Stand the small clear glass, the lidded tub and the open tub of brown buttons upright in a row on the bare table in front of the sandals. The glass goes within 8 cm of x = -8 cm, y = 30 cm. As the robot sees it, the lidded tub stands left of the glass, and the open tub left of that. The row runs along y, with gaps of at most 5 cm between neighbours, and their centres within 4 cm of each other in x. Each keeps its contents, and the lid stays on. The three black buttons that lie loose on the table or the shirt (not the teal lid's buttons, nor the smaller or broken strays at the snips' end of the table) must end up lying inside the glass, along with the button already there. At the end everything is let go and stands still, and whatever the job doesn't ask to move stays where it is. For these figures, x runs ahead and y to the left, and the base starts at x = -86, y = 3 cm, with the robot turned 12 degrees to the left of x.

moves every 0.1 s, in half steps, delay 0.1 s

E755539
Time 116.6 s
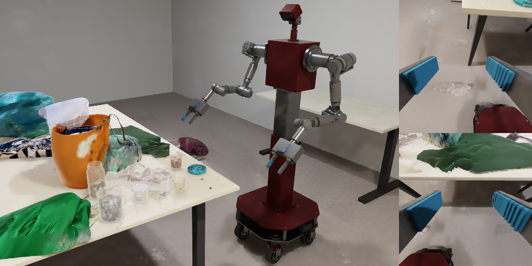C520 R475690812437565457444500583074e572653886 L595709668439568459443498582075e697656732 E505540

R497500505 L500502507 E755539
R495500506 L500502506 E709514
R498500504 L499502503 E639501
R497500503 L499502504 E568500
R496500503 L499502504 E516500
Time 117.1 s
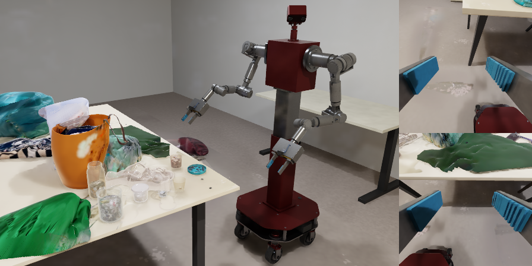C520 R475690812437565457444500583074e572653886 L595709668439568459443498582075e697656733 E548547

hold
hold
L520472496496486502500
L539444491492470505500
L549434492492466505500
L555430489492466505500
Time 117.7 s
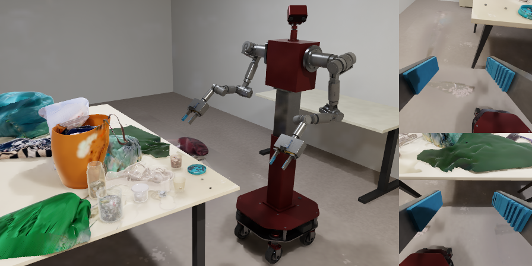C520 R475690812437565458444500583074e572653886 L601698667445564446430500571075e696656743 E551547

L559430487492466505500e504494548
L561432489492466505500e509496533
L534462493494484500500
L508494499
L500502502
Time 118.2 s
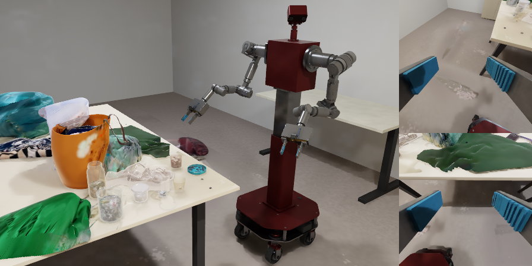C520 R475690812437565458444500583074e571653886 L613686664457560433416501555075e695655754 E551547

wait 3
B505501496
B510501493
B515501490
B518502490
B518502489
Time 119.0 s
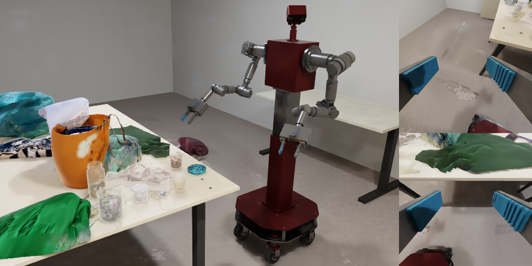C520 R473690813437565458445500584074e570653885 L608686663456560433417501556075e693655751 E551547

B518502489
B518502489
B518502489
B518502489
B518502489
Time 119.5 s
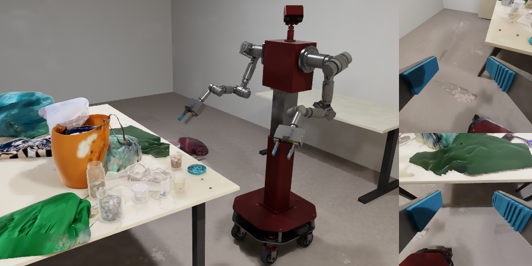C520 R469690814436565460447500585074e568653883 L600686660454560434419501558075e687655746 E551547

B518502489
B518502489
B519503489
B519503489
B519503489
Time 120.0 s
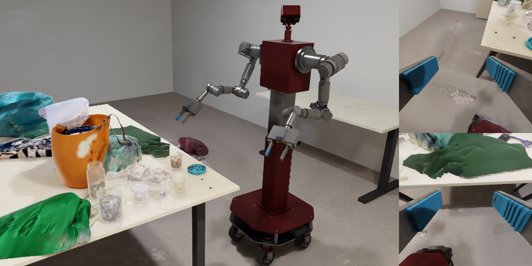C520 R464690814435565462450500586074e565653881 L591686658452560436420501560075e680655741 E551547

B518502489
B518502489
B518502489
B518502489
B518502489
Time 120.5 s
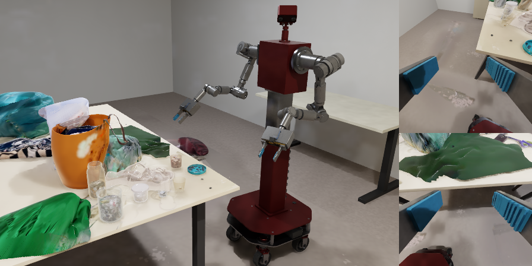C520 R459690815433565464452500588074e562653879 L581686655450560437422501563075e672655735 E551547

B518502490
B518502489
B518502489
B518502489
B518502489
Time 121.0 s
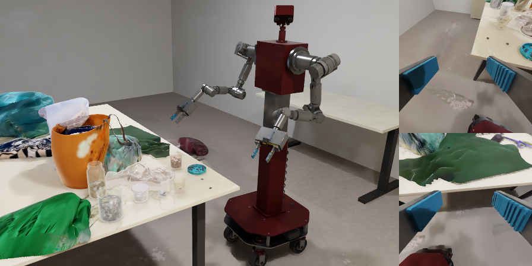C520 R455690816433565466454500589074e559653877 L573686652449560439424501565075e666655731 E551547

B519502489
B519502489
B519501489
B518501489
B518501489
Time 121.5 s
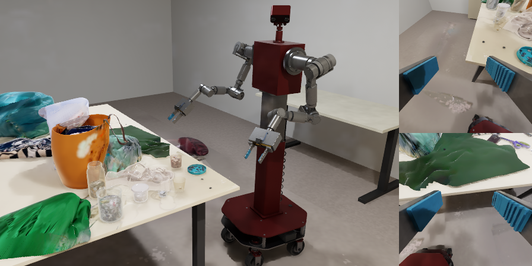C520 R449690817432565468457500590074e556653875 L562686650447560440426501567075e658655725 E551547

B518501489
B518501489
B519501489
B519501489
B519501489
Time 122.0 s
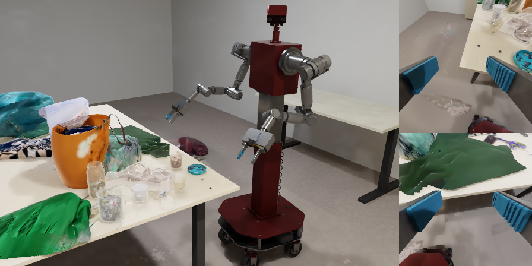C520 R445690819431565469460500591074e553653873 L554686648445560442428501569075e651655721 E551547

B518501489
B518501490
B518501490
B518501489
B518501489
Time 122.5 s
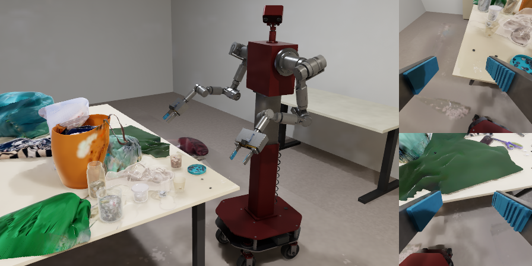C520 R440690820430565472462500593074e550653872 L543686647443560443430501571075e643655716 E551547

B518501489
B518501489
B519501489
B519501489
B519502489
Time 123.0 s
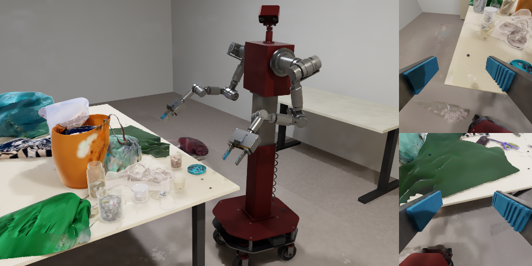C520 R436690822429565473465500594074e547653870 L535686646442560445431501573075e637655713 E551547

B519502489
B518502489
B518501489
B518501489
B518501490
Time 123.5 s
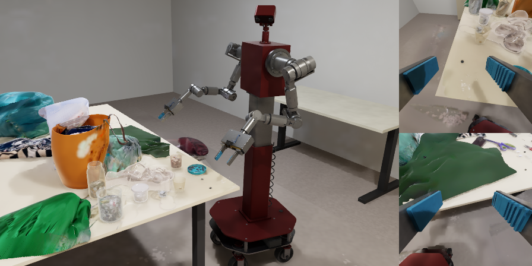C520 R431690823428565476468500595074e543653869 L524686644440560447434501575075e628655708 E551547

B518501490
B519501489
B519501489
B519501489
B518501489
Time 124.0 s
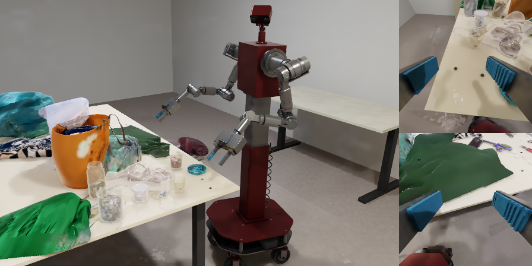C520 R427690825428565478470500596074e540653867 L515686644439560448436501577075e620655705 E551547

B518501489
B518501489
B518501489
B519502489
B519502489
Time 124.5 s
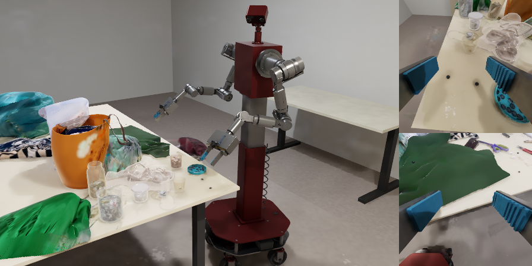C520 R423690827427565479473500596074e537653866 L506686643438560450438501578075e613655702 E551547

B519502489
B518501489
B518501489
B518501489
B518501489
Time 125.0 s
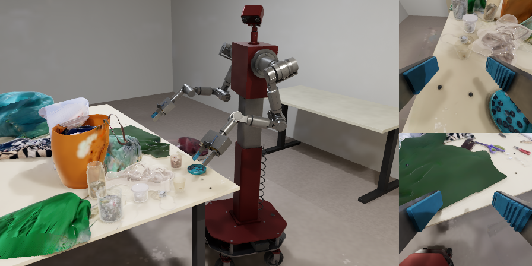C520 R418690829427565482476500597074e534653865 L497686643436560452440501580075e605655698 E551547

B519501489
B519501489
B519501489
B518502489
B518502489
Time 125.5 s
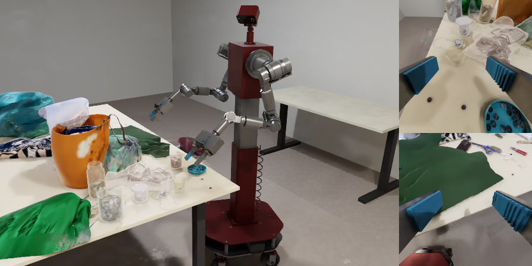C520 R413690831426565484479500598074e530653864 L486686643435560454443501582075e596655695 E551547

B518502489
B518501489
B519501489
B519501490
B519501489
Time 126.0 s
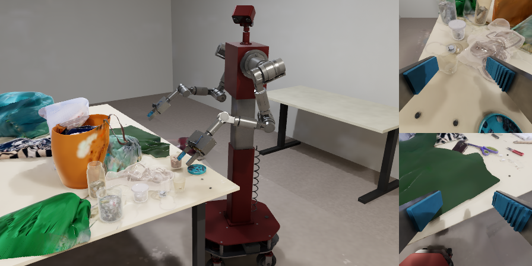C520 R409690834426565486481500598074e527653863 L477686644433560455445501583075e588655692 E551547

B518502489
B518502489
B518502489
B518501489
B519501489
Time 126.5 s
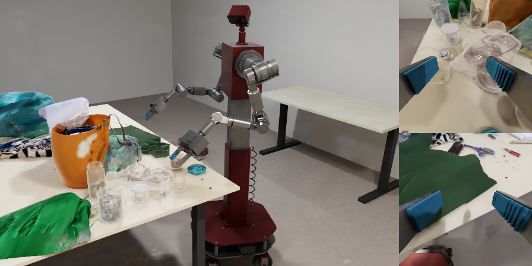C520 R405690836425565488484500599074e523653862 L467686644432560457447501585075e580655690 E551547

B519501489
B519501489
B519501489
B518502489
B513501493
